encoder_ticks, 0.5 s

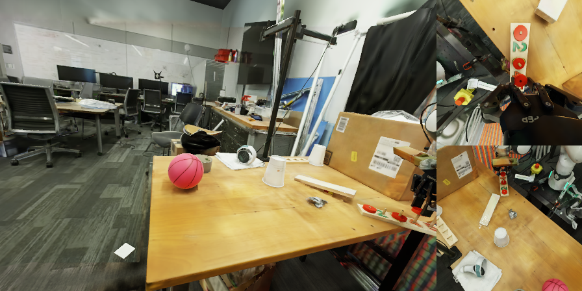R joints -37 -12 2 -150 -1 139 92, 351 -239 65, 1 0 -100, 80 -59 1, 36. Camera 91 535 330, 91 -30 -29, -28 -95 13
1632,1911,2076,338,2040,3635,3099,36

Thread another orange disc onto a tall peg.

1632,1906,2076,332,2039,3638,3103,0
